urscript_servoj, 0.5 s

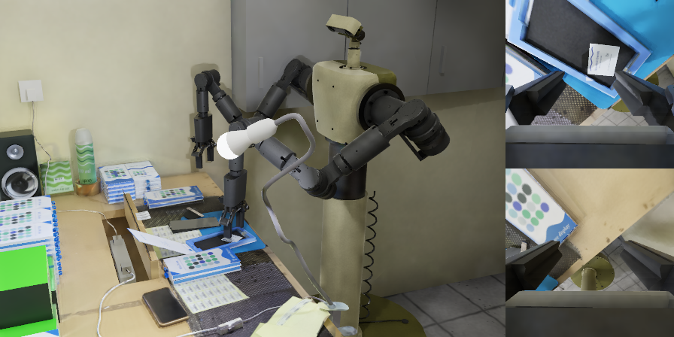R joints -52 96 119 -112 -33 139 -4, 407 -413 107, 0 1 -100, -69 -72 -1, 78. L joints -137 -107 149 -72 -34 105 -20, 448 77 51, 2 -5 -100, -73 -68 2, 67. Camera 944 1615 855, -32 -88 -34, -94 34 0
servoj([-0.9161, 1.6737, 2.0846, -1.9517, -0.5777, 2.4302, -0.0647]) # right
rq_move(0) # right
servoj([-2.3987, -1.8700, 2.6053, -1.2566, -0.5923, 1.8382, -0.3464]) # left
rq_move(36) # left

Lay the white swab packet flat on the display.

servoj([-2.4196, -1.9618, 2.6424, -1.1081, -0.5783, 1.7541, -0.2749]) # left
rq_move(57) # left
